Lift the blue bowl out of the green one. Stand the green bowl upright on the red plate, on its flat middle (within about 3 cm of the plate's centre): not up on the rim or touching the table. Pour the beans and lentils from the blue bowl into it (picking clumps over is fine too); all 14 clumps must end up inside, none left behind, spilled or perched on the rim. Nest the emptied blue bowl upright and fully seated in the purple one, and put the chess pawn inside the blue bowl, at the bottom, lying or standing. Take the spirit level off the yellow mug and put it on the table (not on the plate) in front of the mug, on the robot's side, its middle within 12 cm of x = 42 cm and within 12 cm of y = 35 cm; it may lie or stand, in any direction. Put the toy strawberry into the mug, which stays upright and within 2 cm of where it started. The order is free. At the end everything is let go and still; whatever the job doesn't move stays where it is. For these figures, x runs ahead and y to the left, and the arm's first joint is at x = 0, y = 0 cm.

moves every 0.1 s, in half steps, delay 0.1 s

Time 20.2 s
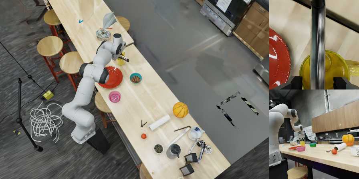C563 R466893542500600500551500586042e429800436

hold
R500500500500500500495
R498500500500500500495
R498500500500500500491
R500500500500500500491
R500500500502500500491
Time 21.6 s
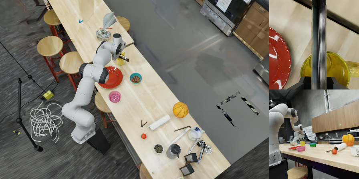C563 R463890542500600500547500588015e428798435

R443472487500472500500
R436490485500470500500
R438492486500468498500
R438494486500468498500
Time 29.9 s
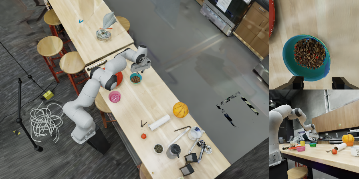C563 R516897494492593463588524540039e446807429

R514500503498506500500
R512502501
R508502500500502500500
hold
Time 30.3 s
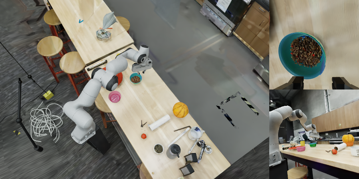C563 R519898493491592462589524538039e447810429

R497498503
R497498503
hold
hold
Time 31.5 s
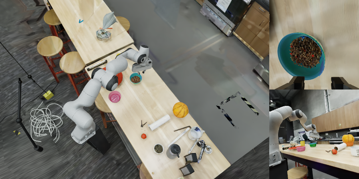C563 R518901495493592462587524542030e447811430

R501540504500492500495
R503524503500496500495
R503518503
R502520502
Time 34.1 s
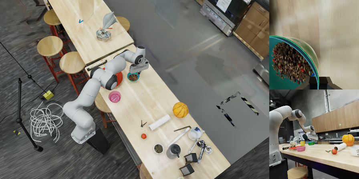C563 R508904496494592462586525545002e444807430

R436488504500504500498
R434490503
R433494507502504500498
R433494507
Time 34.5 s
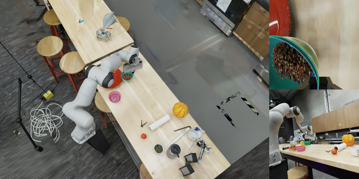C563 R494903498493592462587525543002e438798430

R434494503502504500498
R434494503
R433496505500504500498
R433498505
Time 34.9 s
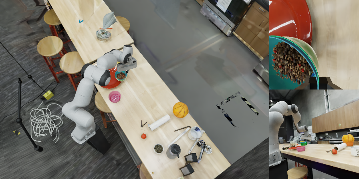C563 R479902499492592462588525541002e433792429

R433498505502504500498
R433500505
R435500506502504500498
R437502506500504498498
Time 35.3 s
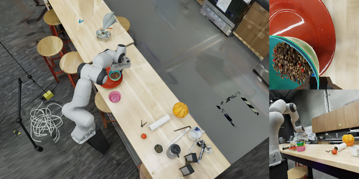C563 R465902500491592462588525540002e428788428

R463502502
R471506502502502500498
R475510501
R467514503500504500498
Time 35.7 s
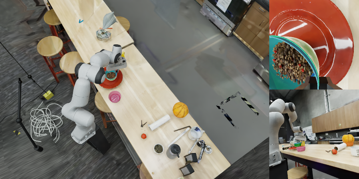C563 R457904501491592463589524539002e425787428

R477508503
R493510503
R506516501
R504520501
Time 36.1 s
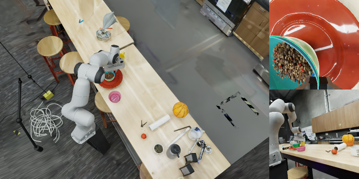C563 R454906501491592462590524537002e424787429

R502516502
R501512504
R503512505
R503516503
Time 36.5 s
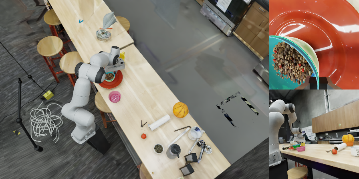C563 R453910501491592462590524537002e425789430

R503508503
R503502503
hold
hold
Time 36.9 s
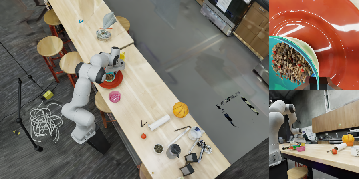C563 R454911501491592463590524537002e425790431

hold
R502500500500500500516
R500500500500500500516
R500500500500500500514
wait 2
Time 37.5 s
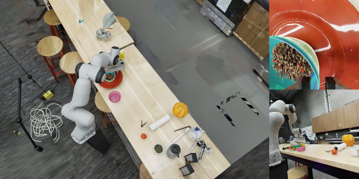C563 R454911501491592463590524537018e425790431

hold
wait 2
R502498500507500487500
R504496501513500472500
R498496498515498462500
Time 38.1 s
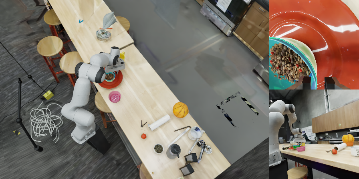C563 R455910502500594467592514538018e423788430

R497496495515500462500
R504496499516500465500
R507494497516500465500
R503496497509500479500
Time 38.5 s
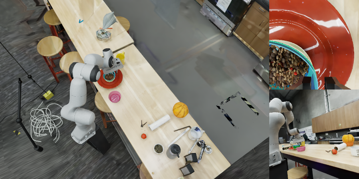C563 R455909502525594477591485538018e416784429

R497500497501498494500
hold
hold
hold
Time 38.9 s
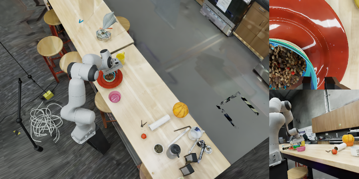C563 R455909502527594478591483538018e414782428

hold
hold
hold
R500500500500500500482
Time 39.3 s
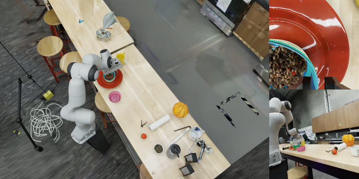C563 R455909502527594478591483538018e414783428

R500500500500500500482
hold
hold
hold
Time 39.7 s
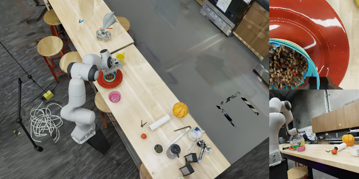C563 R455909502527594478591483538003e414782428

R500490500500500502497
R500480500499500506497
R500476498492500519497
R500478498487500528497
R500484500487500532498
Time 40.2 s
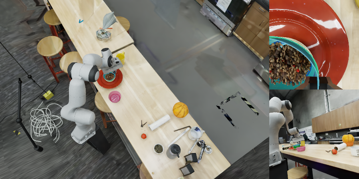C563 R455906501516595473592495539002e417782427

R500486502489500530498
R496484501489500530499
R499478504487500530499
R499466504491500521499
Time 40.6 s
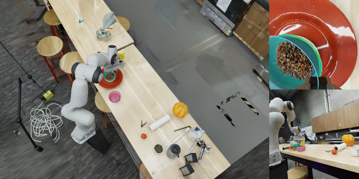C563 R454902501495593465591519538001e421783427

R501458504495500511499
R496472499
R498490498
hold
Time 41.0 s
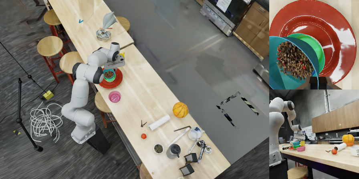C563 R454897501491592463590524537001e423783426

hold
hold
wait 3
R496498509515500506499
R494498519530500513499
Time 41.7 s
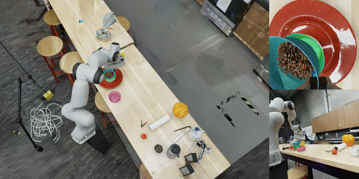C563 R454897503489593466589524539001e424782425

R494496517538500515499
R493498515534500514499
R488498518534500514499
R488498518533500516499
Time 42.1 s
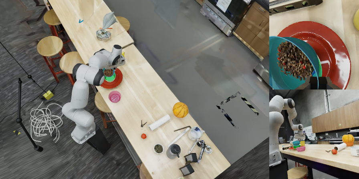C563 R452896507479597491586522545001e426779420

R493496515535502516499
R493494513535500516499
R491492514536500514499
R491488514536500514499
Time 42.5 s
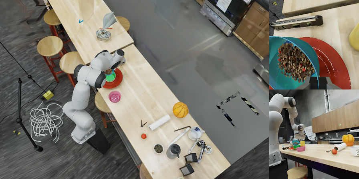C563 R451895511468593517584520550001e429777415

R491490510536500514499
R492492508535500516499
R495494505535500516499
R497496505536500514499
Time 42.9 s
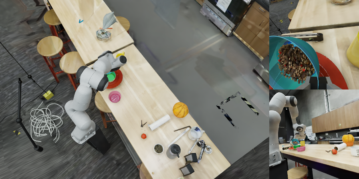C563 R450892513458582539582515555001e435777410

R499500504536502514499
R498502502536502514499
R500504498538500515499
R503506495536500514499
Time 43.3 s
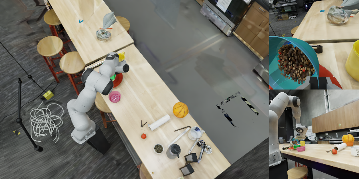C563 R450892513451565559581509558001e444780405

R502504490535500516499
R503502488535500516499
R503498486537500517499
R505496487536500514499
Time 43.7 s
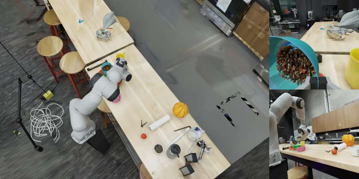C563 R451893510445541573580503559001e454786398

R501498494521500509499
R501498496517500508499
R497496495524500510499
R504500493524502512499
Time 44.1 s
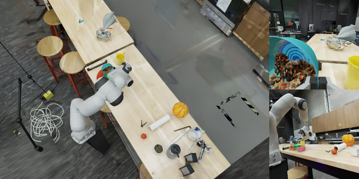C563 R451891509442525578580498560001e461792393

R509504486524502512499
R502498492526498510499
R501498496521498509499
R505506495509500504499
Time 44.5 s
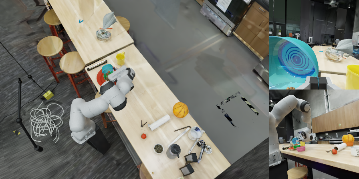C563 R453892506442506581581494558001e467798389

hold
R495496503
hold
hold
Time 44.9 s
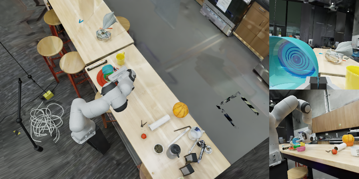C563 R453892506442505581581493558001e468800388

hold
hold
hold
R500494500485500494499
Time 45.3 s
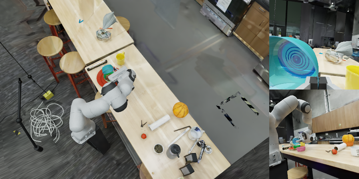C563 R453892506442505581581494558001e466797389

R500488500470500487499
R498480502463498483499
R493480505464498486499
R504496481466500486499
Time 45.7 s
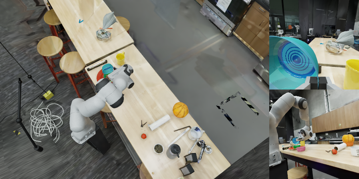C563 R453889506444534576580501559001e456785391

R511500459466500486499
R514498448466500486499
R511498451466500486499
R509502451464500486499
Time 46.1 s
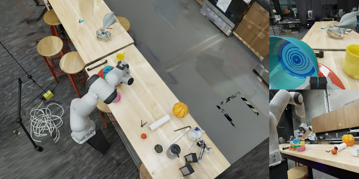C563 R456889496449557564581507558001e445775393

R510502449464498486499
R514502450464498486499
R514504450466500486499
R514506448466500486499
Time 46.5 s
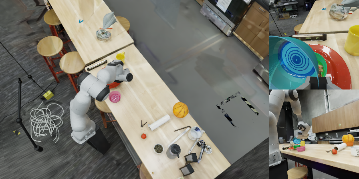C563 R458890486455574549582512556001e435769393

R512506447464500486499
R514504450464500486499
R513504452464498486499
R514506448464498486499
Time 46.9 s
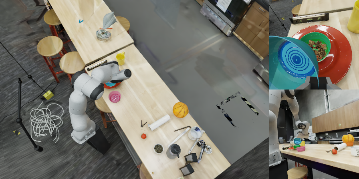C563 R461891475464589528583518552001e428765393

R514506448464500486499
R514506448464500486499
R514506450464500486499
R515508450467500484499
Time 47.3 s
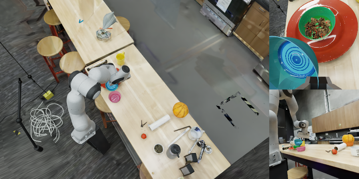C563 R464893464473596504585522547001e424764392

R514508450467500484499
R512510447464500486499
R516510448464498486499
R517514451464498486499
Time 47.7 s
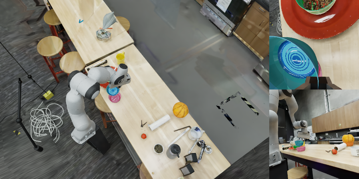C563 R467894452484596479588524541001e424764393

R515522452466500486499
R510536474479500491499
R506540493493500496499
R502540502
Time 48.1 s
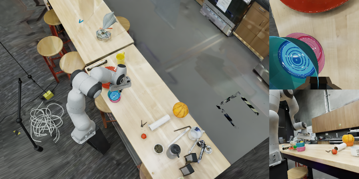C563 R469901445490593463590524537001e427766396

R502526500
R502518502
R502518502
R502520502
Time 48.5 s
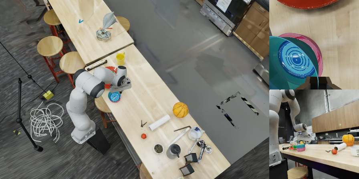C563 R469905445490592463590524537001e431768398

R502518502
R502514502
R499516504
R499518504
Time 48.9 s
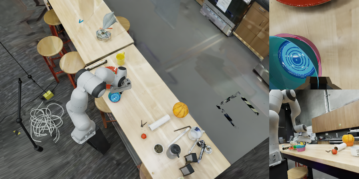C563 R469909445490592463590524537001e433770399

R502512502
R502504502
hold
hold
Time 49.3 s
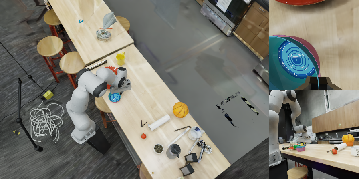C563 R469910445490592463590524537001e434770400

hold
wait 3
R500502500498500500533
R500500500498500500533
R500500500500500500525
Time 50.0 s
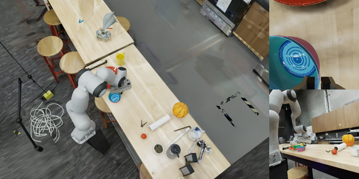C563 R469910445490592463590524537030e434771400

hold
hold
hold
hold
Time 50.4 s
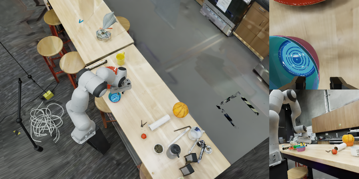C563 R469910445490592463590524537033e433770400

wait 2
R501476496
R503452495
R511452470
R518472449502500498500
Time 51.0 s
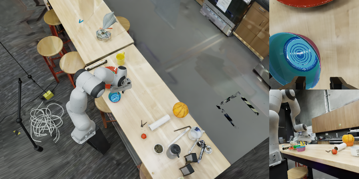C563 R471902443491593463590524538033e430767396

R523494434504502499500
R527494436505502497500
R524492440502500498500
R524496440504500499500
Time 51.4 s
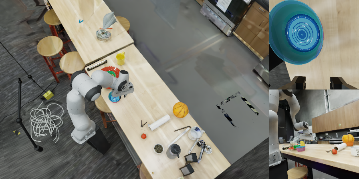C563 R476901430491594466590522537033e426764390

R525498436504502499500
R526498438505502497500
R524498440
R524498440503500497500
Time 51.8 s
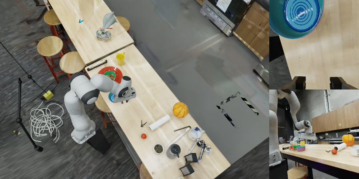C563 R481900417491595469591520536033e424762385

R527500436503502497500
R527500436504502499500
R524502438504500499500
R526500440
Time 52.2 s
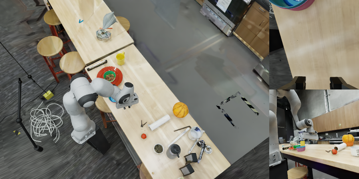C563 R486900403492596472592518535033e424761381

R524500440503500497500
R524500438504502499500
R525502436
R524502438504502499500
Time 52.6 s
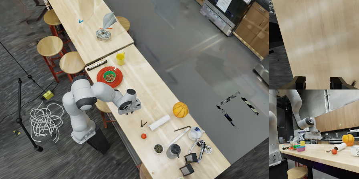C563 R491900390492596475592516535033e425761378

R528502441
R526504438502500498500
R526504438502500498500
R528504441505502497500
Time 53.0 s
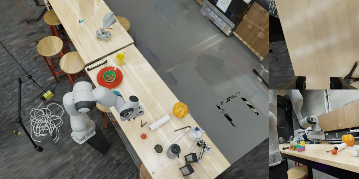C563 R497900377493597478593514534033e426761374

R528504439
R528506439504502499500
R528506439
R526504438504500499500
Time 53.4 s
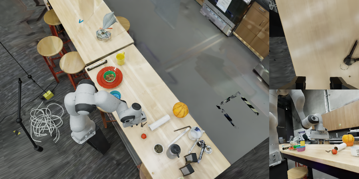C563 R502901364494598481594512533033e429763371

R526504438504502499500
R528504441
R528506441504500499500
R528506441
